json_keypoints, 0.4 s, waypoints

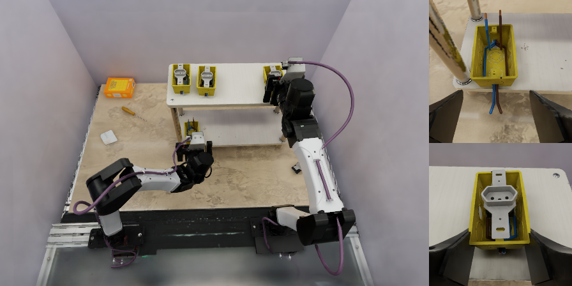R 393 -293 381, 98 -1 -19, 0 -100 2, 60. L 323 3 115, 97 4 -23, 4 -100 -2, 86. Camera -166 -26 983, 50 -6 -87, -7 -100 3
{"right": {"points": [275.3, -292.0, 404.8, 393.1, -252.6, 380.8, 392.9, -332.7, 382.1]}, "left": {"points": [206.5, -2.1, 142.9, 325.2, -49.7, 114.1, 321.0, 55.7, 115.7]}}

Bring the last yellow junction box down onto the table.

{"right": {"points": [275.1, -291.7, 400.6, 393.4, -275.7, 377.4, 392.1, -315.5, 377.5]}, "left": {"points": [206.5, -3.3, 143.4, 325.5, -50.6, 114.9, 320.7, 55.2, 116.2]}}
